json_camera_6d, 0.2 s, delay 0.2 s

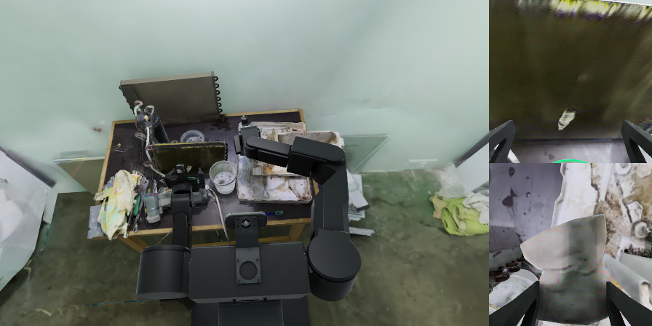R 12 -59 1225, -3 24 97, 98 -16 7, 59. L -230 31 1201, -4 -64 76, 100 -5 1, 99. Camera 1198, -2 -48 -88
{"right": {"position": [0.012, -0.059, 1.225], "rotation": [-0.170, -0.957, 0.234, 0.985, -0.158, 0.071], "gripper": 0.059}, "left": {"position": [-0.230, 0.031, 1.201], "rotation": [-0.035, -0.764, -0.644, 0.998, -0.054, 0.011], "gripper": 0.099}}

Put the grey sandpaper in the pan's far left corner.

{"right": {"position": [0.024, -0.106, 1.298], "rotation": [-0.084, -0.963, 0.257, 0.996, -0.083, 0.016], "gripper": 0.047}, "left": {"position": [-0.230, 0.031, 1.201], "rotation": [-0.035, -0.764, -0.644, 0.998, -0.054, 0.011], "gripper": 0.099}}
